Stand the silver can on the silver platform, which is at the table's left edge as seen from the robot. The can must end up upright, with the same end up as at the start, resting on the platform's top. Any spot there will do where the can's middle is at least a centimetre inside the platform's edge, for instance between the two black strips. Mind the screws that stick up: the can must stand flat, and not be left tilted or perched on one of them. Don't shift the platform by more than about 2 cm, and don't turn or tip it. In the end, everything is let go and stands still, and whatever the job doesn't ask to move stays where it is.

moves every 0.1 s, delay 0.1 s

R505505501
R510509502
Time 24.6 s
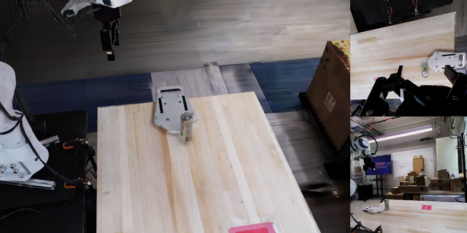C548 R450657455503599487501513599087e336591423

R521519503501500500500
R530528504502500500500
R540539505
R548546504503501501500
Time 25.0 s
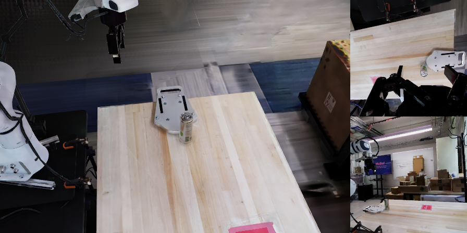C548 R458665457503599489501511599087e344590424

R554552504503501501500
R557555504503501501500
R559556505503501502500
R560555506503500502500
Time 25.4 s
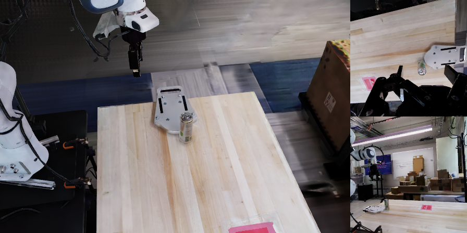C548 R472682459502600493502507600087e360588426

R561554506503500501500
R561555506503500501500
R560557506
R559559506503500501500
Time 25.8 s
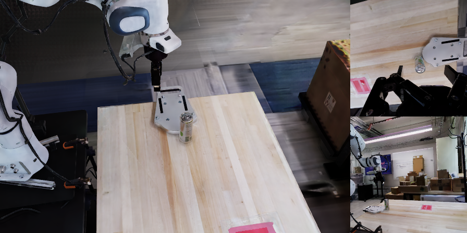C548 R486697461501600496502504600087e378590428

R555558506
R551557505503500501500
R544552503
R539548502
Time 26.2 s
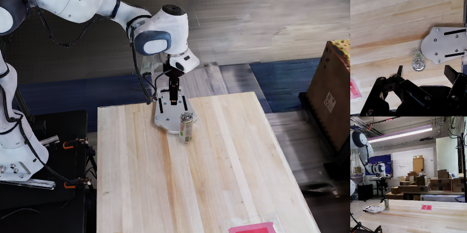C548 R500717463499600500503500600087e398597430

R531541501
R525535501
R518526500
R514520499
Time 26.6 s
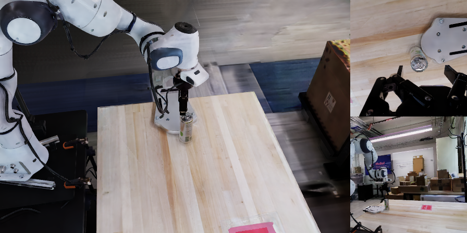C548 R505727464498600500502500600087e407602431

R510512498
R508508498
R507503497
R506500497
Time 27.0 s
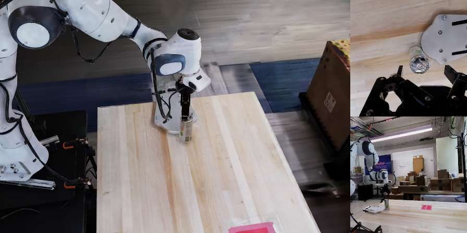C548 R506731464498600501502499600087e410604431

R506499497
R505499497
R505499497
R505499497
R504499497
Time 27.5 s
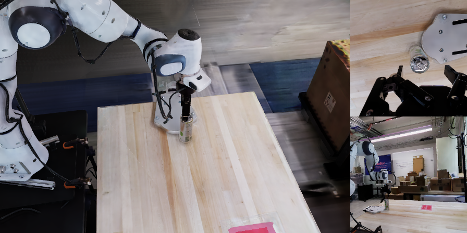C548 R507731463499600500501500600087e410604431

R503500499
hold
hold
hold
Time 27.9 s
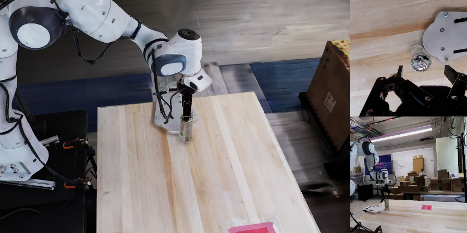C548 R507731463500600500502500600087e410604431

hold
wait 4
R500512500
R500522500
R500522500
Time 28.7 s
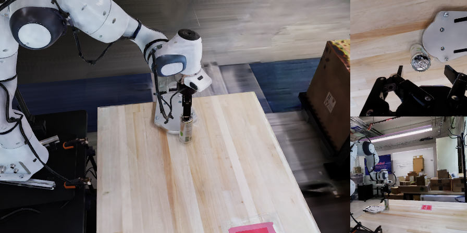C548 R508733463500600500502500600087e412605431

R499526500
R499524500
R500521500
R500518500
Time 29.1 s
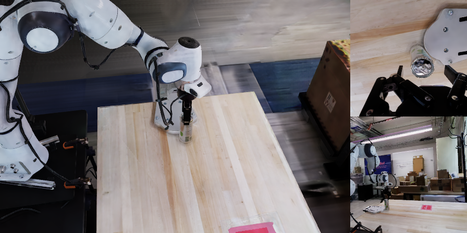C548 R508741463499600500502500600087e415608432

R500514500
R500512500
R500510500
R500509500
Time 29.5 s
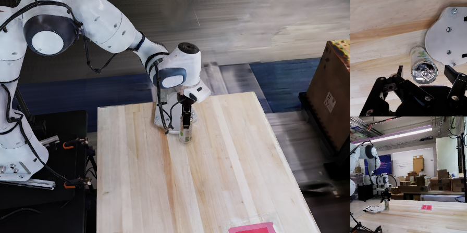C548 R507745463499600500502500600087e417610432

R500509500
R500508500
R500505500
R501503500
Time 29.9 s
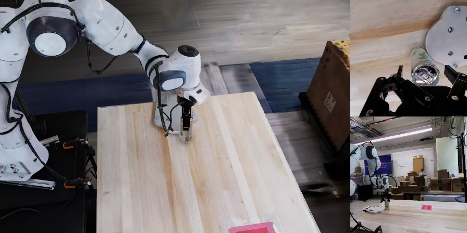C548 R507747463499600500502500600087e418611433

R501501500500500500460
R501500500500500500460
R500500500500500500460
R500501500500500500460
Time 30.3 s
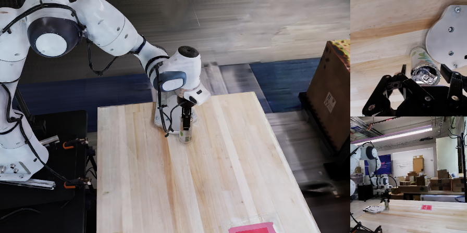C548 R508747463499600500502500600065e418611433

R500501500500500500460
R500501500500500500460
R500501500500500500460
R500501500500500500460
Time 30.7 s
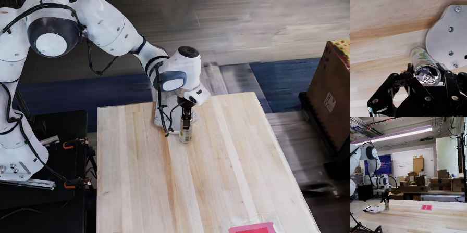C548 R508747463499600500502500600054e418611433

R500496500500500500460
R500490500
R499478502
R498466503
R493454514
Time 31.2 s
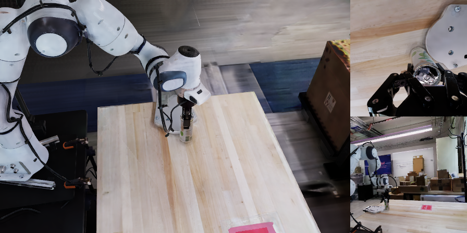C548 R509745464501600500502500600054e417610433

R486446524
R478449540
R472457552
R469470556
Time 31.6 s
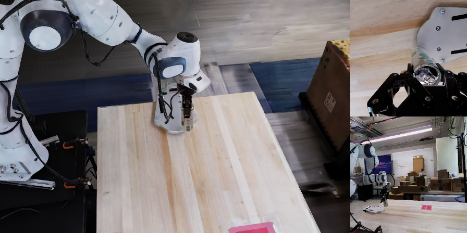C548 R506734476502600500501500600054e413607436

R469481554
R473490546
R477495539
R482499530
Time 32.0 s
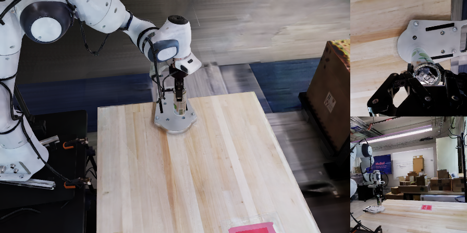C548 R500733491501600500501500600054e411606440

R485503525
R490505518
R494506514
R498504508
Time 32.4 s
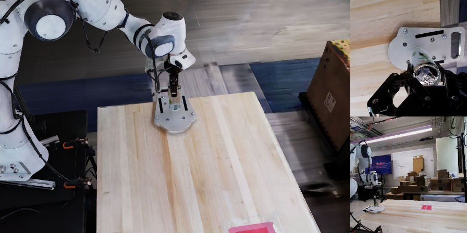C548 R495736498500600500502500600054e411607443

R500502505
R501498503
R502495502
R502493502
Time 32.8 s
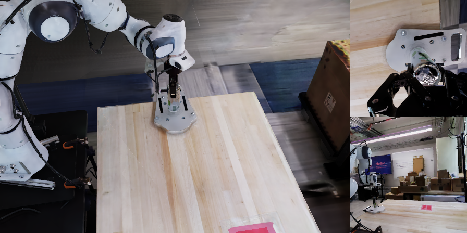C548 R495738498499600499502501600054e412608444

R501492502
R501493502
R501493502
R500493502
R499495501
R498496499
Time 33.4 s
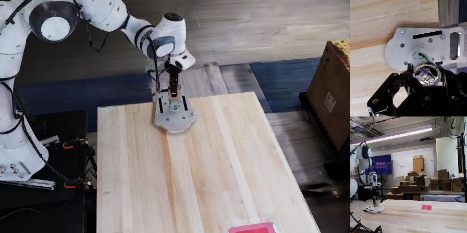C548 R496737499500600500502500600054e412609444

R498497498
R498497497
R498497497
R498497497
R497498497
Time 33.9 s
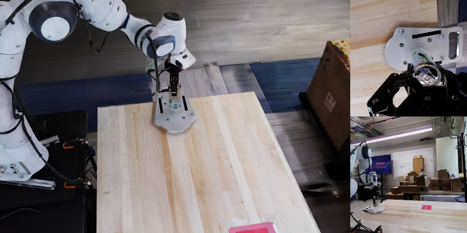C548 R496737499500600500502500600054e412608443

R496499498
R496500498
R497500498
R498501499
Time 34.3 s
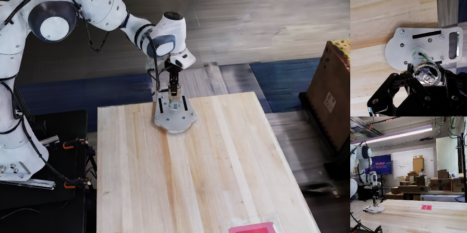C548 R496736499500600500502500600054e412608443

hold
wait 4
R500504500
R500508500
R501511500
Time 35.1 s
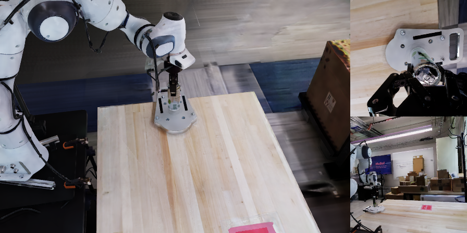C548 R495737499499600499502501600054e412608443

R502513501
R503515501
R505516502
R506518503
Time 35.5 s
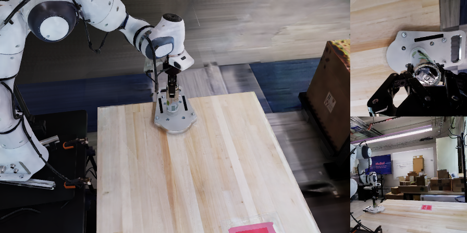C548 R493738498498600499501501600054e412608443

R508516504
R509514504
R509511504502500498490
R509509504502501497490
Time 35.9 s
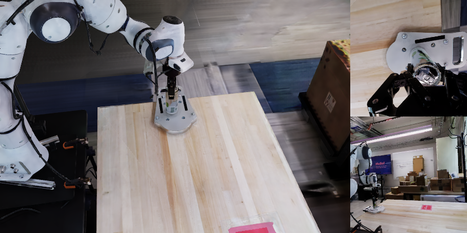C548 R493740498497600498501502600054e413609444

R509508504502500497490
R507508503
R504506502
R503503502
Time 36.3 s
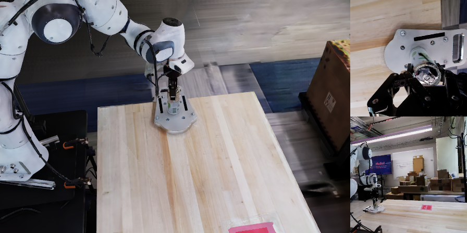C548 R495742498500600500501500600054e414610444

R502501502
R501501502
R501501502
R501501502
R501501501
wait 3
R499501500499501501534
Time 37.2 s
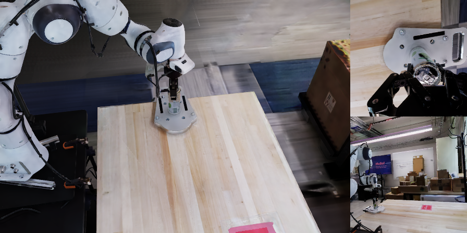C548 R495742499500600500501500600054e414610444

R499501500499501501534
R499501500500500501534
R499500499500500501526
R499495498500500501517
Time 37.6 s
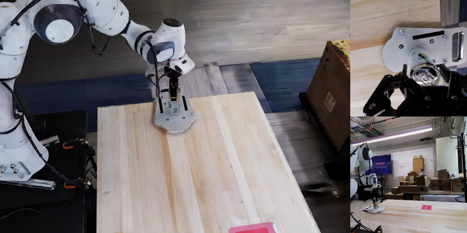C548 R496743499500600500502500600079e414611444

R499489498500500501508
R498477498
R496466497
R494450497
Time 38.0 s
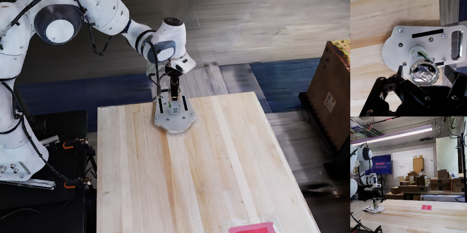C548 R498739500501600500502500600087e412609444

R492437497
R490438497
R488445497
R488460496
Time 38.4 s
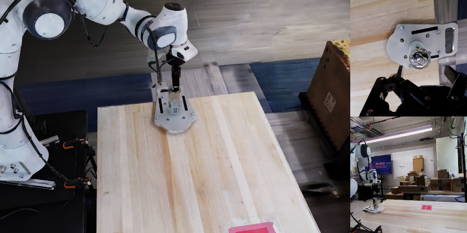C548 R498723500502600499503501600087e408605442

R488473496501498503500
R489484496501498503500
R489491496501498503500
R490494497501498503500
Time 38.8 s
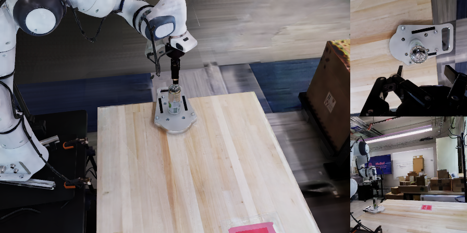C548 R498719500503600499503501600087e405603442

R490494497501498503500
R490494497501498503500
R490494497501498503500
R491494497501498503500
R493495497
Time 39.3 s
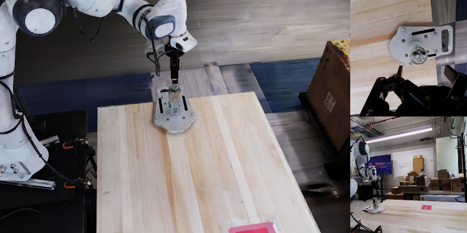C548 R497718500500600499502501600087e405602441

R495497497
R497500498
R498501499
R499502500
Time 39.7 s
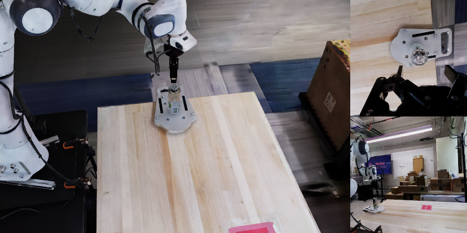C548 R495717499499600500501500600087e404602440

hold
hold
hold
hold
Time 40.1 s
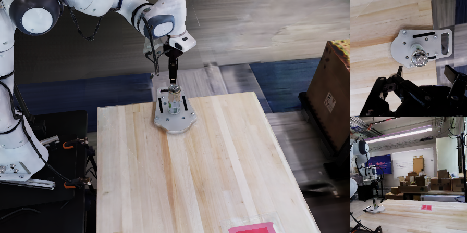C548 R495717499499600499501501600087e404602440

hold
hold
hold
hold
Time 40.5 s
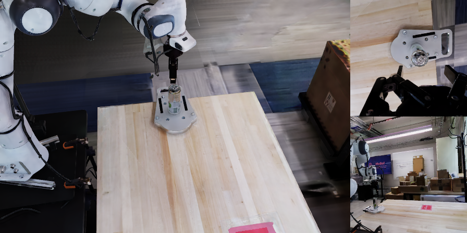C548 R495717499499600499501501600087e404602440

hold
hold
hold
hold
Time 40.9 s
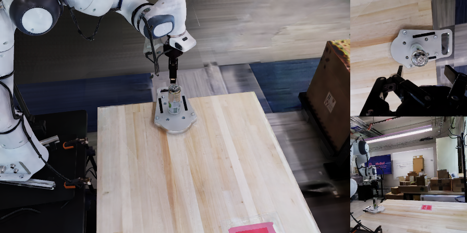C548 R495717499499600499501501600087e404602440

hold
hold
hold
hold
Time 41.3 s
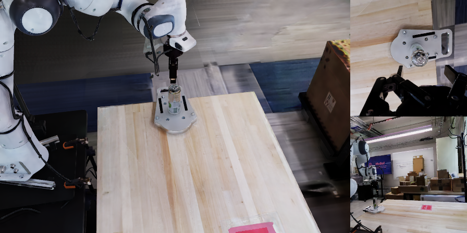C548 R495717499499600500501500600087e404602440

done
